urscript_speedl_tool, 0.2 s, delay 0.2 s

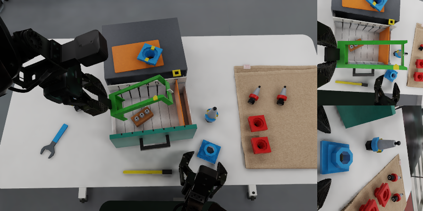R 152 835 170, 34 54 77, 92 0 -40, 84. L -141 561 248, 37 93 7, 17 0 -98, 26. Camera 850, -1 92 39, 100 1 0

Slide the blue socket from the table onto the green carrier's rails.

speedl(in_tool([-0.004, -0.003, 0.014, 0.01, 0.02, -0.01]), a=5) # right
rq_move(27) # right
speedl(in_tool([0.000, 0.000, 0.000, 0.00, 0.00, 0.00]), a=5) # left
rq_move(255) # left
